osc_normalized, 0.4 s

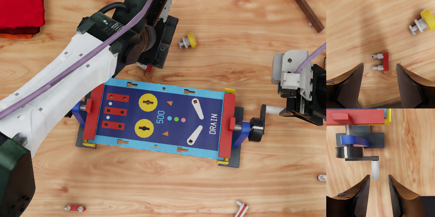R 313 -219 132, 10 65 -75, 99 -14 2, 31. L 453 38 55, 48 -18 -86, -36 -93 0, 55. Camera 148 -1 755, 24 0 -97, 0 -100 0

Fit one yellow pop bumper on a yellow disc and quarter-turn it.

[0.212, -0.011, 0.087, 0.197, 0.274, -0.194, 0.29, 0.058, -0.144, 0.078, -0.152, -0.160, -0.365, -0.23]
